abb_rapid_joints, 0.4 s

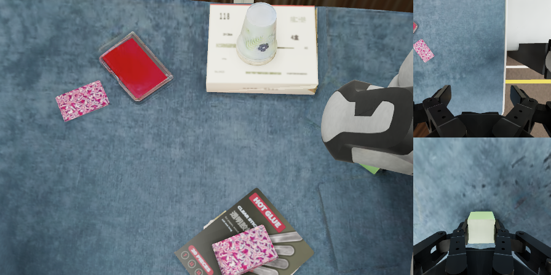R joints -9 25 0 -129 0 154 -18, 529 -330 29, 0 0 -100, -57 -82 0, 32. L joints -1 -41 0 -153 0 113 46, 336 243 320, 3 0 -100, -100 3 -3, 85. Camera 163 -74 845, 41 4 -91, 10 -100 0
T_ROB_R: MoveAbsJ [-8.6,25.4,0.0,-129.4,-0.1,154.4,-18.5], vmax, fine, tool0;
T_ROB_R: g_MoveTo 31.9;
T_ROB_L: MoveAbsJ [-1.0,-41.1,0.1,-153.0,0.0,113.4,45.5], vmax, fine, tool0;
T_ROB_L: g_MoveTo 84.9;

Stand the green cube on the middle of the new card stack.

T_ROB_R: MoveAbsJ [-8.0,22.0,0.1,-131.5,-0.1,153.1,-17.8], vmax, fine, tool0;
T_ROB_R: g_MoveTo 0.1;
